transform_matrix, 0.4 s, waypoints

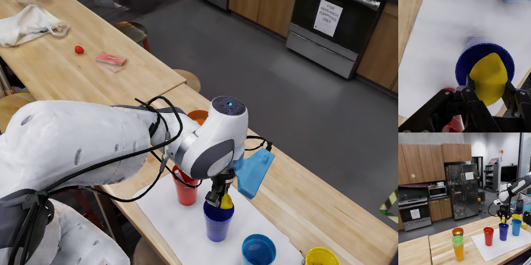R 351 -118 199, 0 0 -100, -99 -15 0, 37. Camera -75 -370 972, 55 42 -72, 61 -79 0
matrix: 0.154 -0.988 0.003 0.351 -0.988 -0.154 0.001 -0.118 -0.001 -0.003 -1.000 0.199; gripper: 0.037

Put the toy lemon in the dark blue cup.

matrix: 0.140 -0.990 0.004 0.346 -0.990 -0.140 0.007 -0.114 -0.006 -0.005 -1.000 0.140; gripper: 0.000
